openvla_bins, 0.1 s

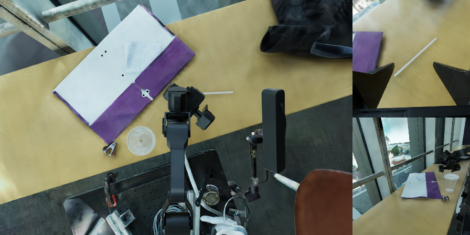R 68 -67 1090, 38 -44 81, 77 64 -2, 86. Camera 1146, 1 -3 -100

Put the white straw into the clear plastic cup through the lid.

128 128 128 128 128 128 255
